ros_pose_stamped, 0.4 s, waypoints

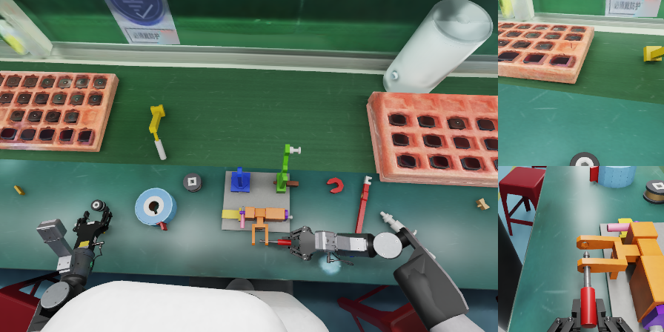R 186 -137 66, 2 87 -49, 100 -4 -2, 15. L 252 445 27, 84 20 -50, 23 -97 0, 55. Camera 142 -32 841, 33 1 -94, 4 -100 0
right_pose: {position: {x: 0.1859, y: -0.1372, z: 0.0662}, orientation: {x: -0.626, y: -0.595, z: -0.356, w: 0.358}}
right_gripper: {position: 0.0147}
left_pose: {position: {x: 0.2520, y: 0.4449, z: 0.0273}, orientation: {x: -0.860, y: -0.102, z: -0.496, w: 0.060}}
left_gripper: {position: 0.0546}

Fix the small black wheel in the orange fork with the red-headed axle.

right_pose: {position: {x: 0.1861, y: -0.1374, z: 0.0660}, orientation: {x: -0.626, y: -0.595, z: -0.355, w: 0.358}}
right_gripper: {position: 0.0000}
left_pose: {position: {x: 0.2664, y: 0.4476, z: 0.0189}, orientation: {x: -0.861, y: -0.100, z: -0.496, w: 0.060}}
left_gripper: {position: 0.0544}
